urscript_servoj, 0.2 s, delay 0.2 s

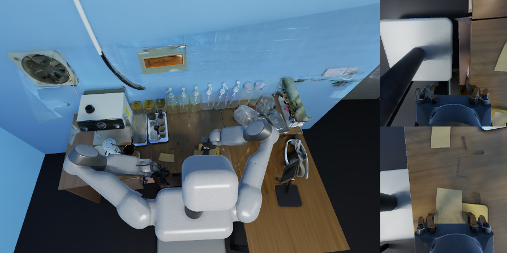R joints 42 65 -121 93 76 -16 -20, 448 -97 58, 1 26 -96, 100 -7 -1, 61. L joints -53 -40 130 -127 126 -20 -8, 257 139 118, 0 -34 -94, 100 0 0, 76. Camera -109 28 1485, 49 -3 -87, -4 -100 1
servoj([0.7396, 1.1300, -2.1047, 1.6221, 1.3207, -0.2836, -0.3448]) # right
rq_move(80) # right
servoj([-0.9245, -0.6974, 2.2674, -2.2247, 2.2073, -0.3521, -0.1477]) # left
rq_move(40) # left

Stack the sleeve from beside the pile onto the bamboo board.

servoj([0.7504, 1.0415, -2.2090, 1.5536, 1.1812, -0.1467, -0.4386]) # right
rq_move(109) # right
rq_move(38) # left
